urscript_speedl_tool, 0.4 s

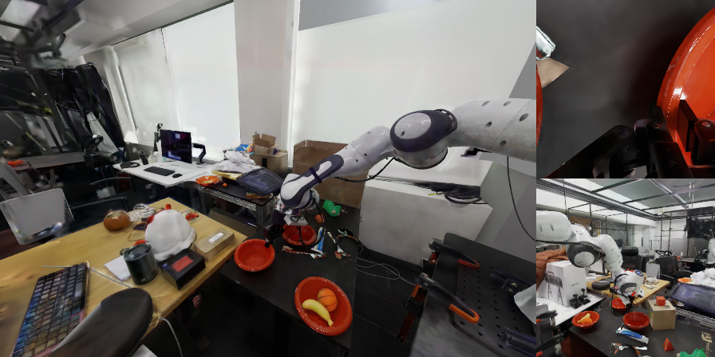R 10 566 605, -34 89 -30, -67 -46 -59, 16. Camera 616, 0 37 93, 100 -1 0

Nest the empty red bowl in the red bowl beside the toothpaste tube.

speedl(in_tool([0.005, 0.014, -0.053, 0.00, 0.00, 0.01]), a=5)
rq_move(254)
